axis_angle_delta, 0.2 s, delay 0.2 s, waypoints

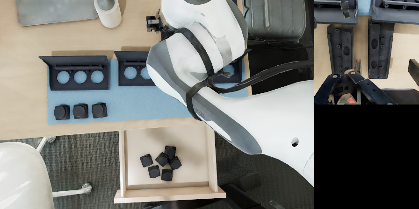R 764 71 95, 16 -2 -99, 17 99 0, 75. Camera 525 199 793, 6 -6 -100, -24 -97 4

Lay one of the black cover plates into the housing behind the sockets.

position: 1.5 -0.1 -4.6; rotation: 0.02 -0.40 -0.92 1.1
